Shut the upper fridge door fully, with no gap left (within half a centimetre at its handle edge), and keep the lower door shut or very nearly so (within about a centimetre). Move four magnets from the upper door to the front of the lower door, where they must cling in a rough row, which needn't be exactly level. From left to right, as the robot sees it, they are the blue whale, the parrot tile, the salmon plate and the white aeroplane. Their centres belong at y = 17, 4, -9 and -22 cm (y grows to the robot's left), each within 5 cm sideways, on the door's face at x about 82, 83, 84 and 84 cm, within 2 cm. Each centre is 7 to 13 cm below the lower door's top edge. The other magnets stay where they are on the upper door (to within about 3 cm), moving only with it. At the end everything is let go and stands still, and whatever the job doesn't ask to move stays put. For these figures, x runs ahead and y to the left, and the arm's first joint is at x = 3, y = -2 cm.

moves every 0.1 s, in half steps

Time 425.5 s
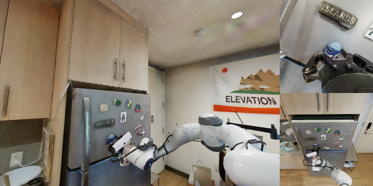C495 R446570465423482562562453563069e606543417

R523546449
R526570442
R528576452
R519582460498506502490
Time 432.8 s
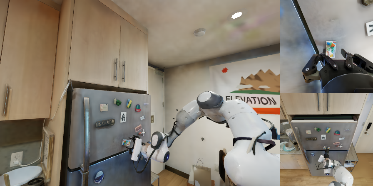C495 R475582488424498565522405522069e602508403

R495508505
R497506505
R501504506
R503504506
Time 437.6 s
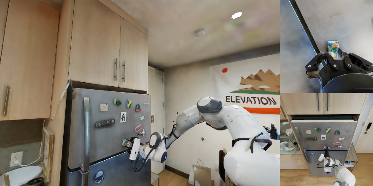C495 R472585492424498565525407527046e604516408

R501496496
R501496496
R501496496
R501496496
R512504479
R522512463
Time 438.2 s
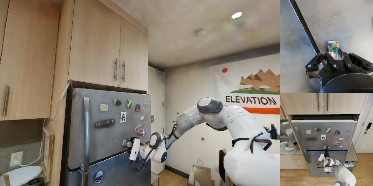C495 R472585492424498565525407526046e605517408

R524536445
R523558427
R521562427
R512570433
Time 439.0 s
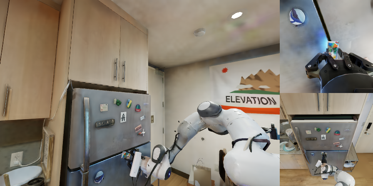C495 R474603475423500564524407528046e606524411

R473584456e475570527
R468586461
R464588470
R464578480
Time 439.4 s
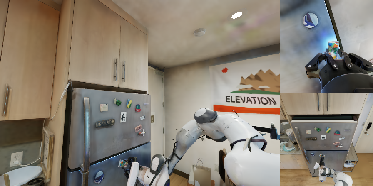C495 R469616469423500564524407528046e603533415

R454572494
R452562503e452570513
R457548510e459562510
R459534520
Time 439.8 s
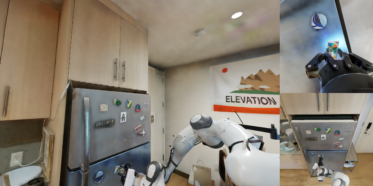C495 R463624468423499564524407528046e598542417

R464524525
R464516527
R471510520
R474508515e482522501
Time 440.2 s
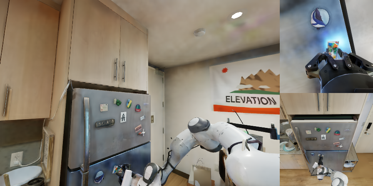C495 R460626471425498566526407526046e595547417

R476508513e486522501
R480508512
R481508510
R483508505
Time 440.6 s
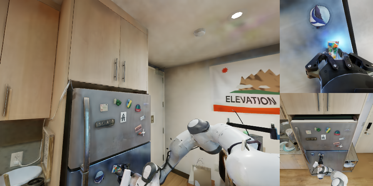C495 R458626474425498566526407526046e594550417

R482506503
R480506502e492518500
R480504502e492518500
R482504501
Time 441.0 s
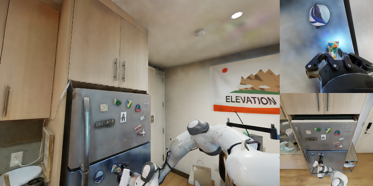C495 R456626475424497565526407526046e594551417

R488506500
R491508496
R491508496
R491508496
R491508496
R491508496
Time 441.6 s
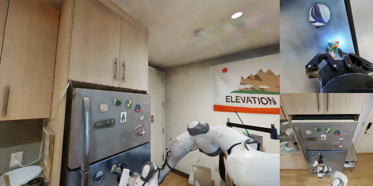C495 R456626475424498565525407526046e594552417

R491506498
R491506498
R491504498
R491504498
R493504497500500500526
R493504495500500500526
R497502494500500500526
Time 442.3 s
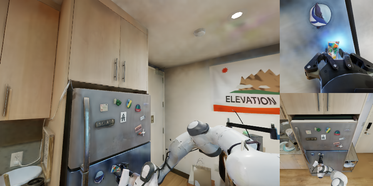C495 R455627475424498565525407526057e594553417

R500502492500500500519
R528494485503500495510
R552486476507502493500
R586458492508502490500
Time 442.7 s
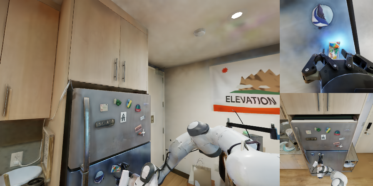C495 R456627474424499565523406525072e595552417

R614432511510504490500
R631404536512504490500e603388487
R636390550514502487500
R628388551514500485516
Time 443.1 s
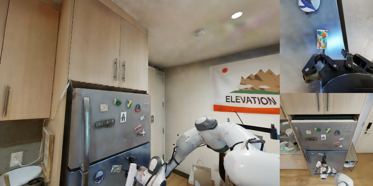C495 R472617483427498568521404519072e607544417

R617392551511498484516
R609396551511496484514
R603400552509496484505
R600402556510498486500
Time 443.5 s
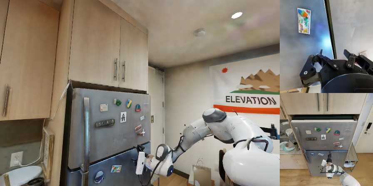C495 R486602495428498569514402512087e616532413

R599404559508498486500e517378448
R595404564508498486500e507384448
R593404570508498486500
R589404575507500484500
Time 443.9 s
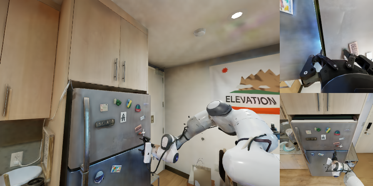C495 R499588508428498570509401506087e619521408

R586406578507500484500
R572416572506500487500
R560426568506500487500e476444472
R535450546502500491500e474458480
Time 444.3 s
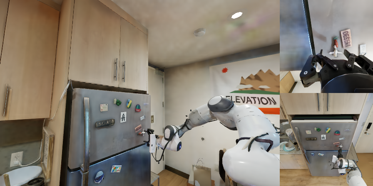C495 R510575520429499570502400501087e619514405

R518472529
R503490516
R498498509
R498498511
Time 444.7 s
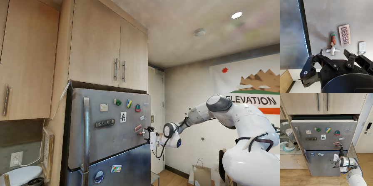C495 R510572524429499570501400500087e617513405

R501500508
R503500506
R506504501
R506504497
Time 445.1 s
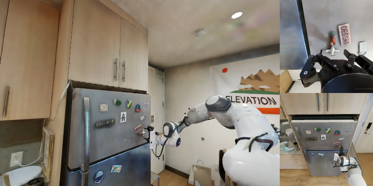C495 R510572525429499570501400499087e616513405

R506506497
R506506497
R505504495
R503498495
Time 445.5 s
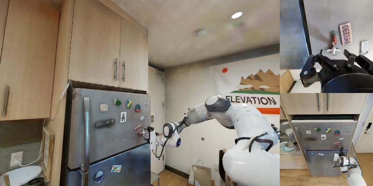C495 R510573526429500570501400501087e616513405

R503494495
R501492494
R501496494
R501500494
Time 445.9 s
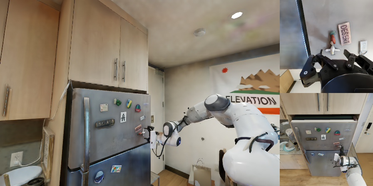C495 R510572526429500570500400501087e615512404

R501504494
R501506494
R501504496
hold
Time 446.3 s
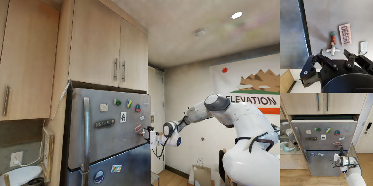C495 R510573525428501570500400502087e615511404

hold
R502498502
R502498502
R502498502
R502498502
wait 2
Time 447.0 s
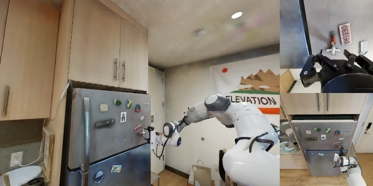C495 R510573525429501570500400502087e615511404

hold
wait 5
R498496509
R495494517504500497500
R490494522
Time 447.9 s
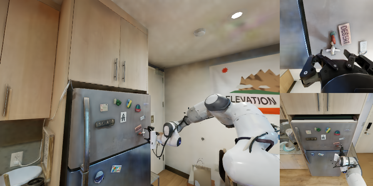C495 R510572525428500570500400501087e615511404

R487494527505500495500
R482498526503500495500
R479504526
R480510524
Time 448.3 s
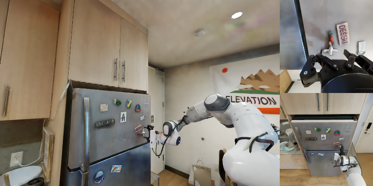C495 R510570526428499570500400499087e614511404

R484516523
R490518520
R492520520
R493518518
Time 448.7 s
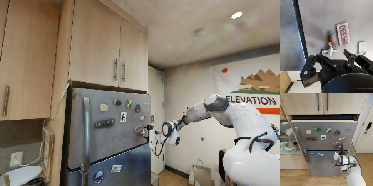C495 R509569527428498570501400498087e614512405

R495518517
R494514513499500496491
R496510511500500498491
R499506506500500498462
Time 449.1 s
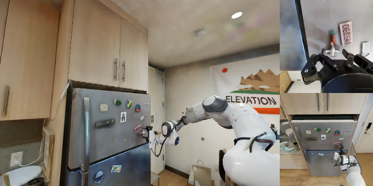C495 R508571529428500570499400499077e612514406

R501504504500502498470
R502502502500502498471
R500500502500500498478
R500500500500500500478
R500500500500500500478
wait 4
R514512487
R527524472
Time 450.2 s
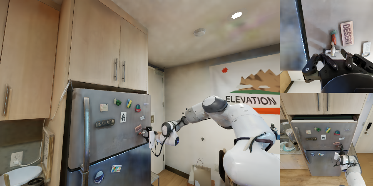C495 R508572529428500570499400499070e613514406

R536550463
R542574453e529492491
R543582449e531498492
R536584453
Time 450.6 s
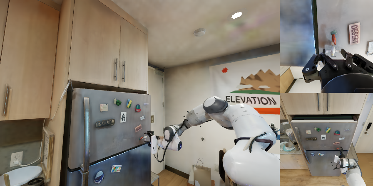C495 R512584525428503570496400500070e614515406

R526582456
R519580462503500506490
R511552471503500506490
R508552478505500507490
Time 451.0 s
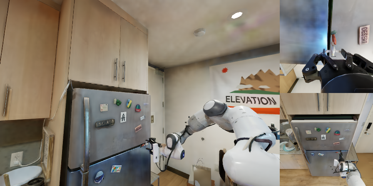C495 R515597521429504570496400501070e616520408

R505556481505500507490
R505570481505500507490e497536517
R501556484505500505490e494528513
R493560487505500505490
